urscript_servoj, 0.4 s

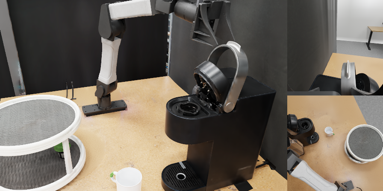R joints 35 100 112 -20 23 3, 460 244 416, 97 21 -14, 21 -98 1, 65. Camera 1026 -206 603, -83 32 -45, 35 93 1
servoj([0.6088, 1.7473, 1.9492, -0.3519, 0.3929, 0.0456])
rq_move(31)

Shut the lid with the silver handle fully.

servoj([0.5118, 1.8523, 2.0668, -0.3491, 0.3189, 0.0321])
rq_move(30)
